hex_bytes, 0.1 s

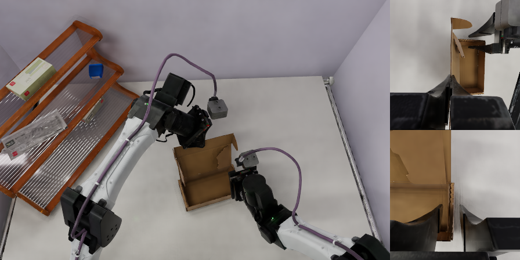R 140 871 286, -26 52 81, 95 -1 31, 33. L 30 741 346, 71 71 5, 28 -21 -94, 2. Camera 918, 1 89 46, 100 -1 0

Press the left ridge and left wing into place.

84D8017D98008008009C6800800800800800800FFF
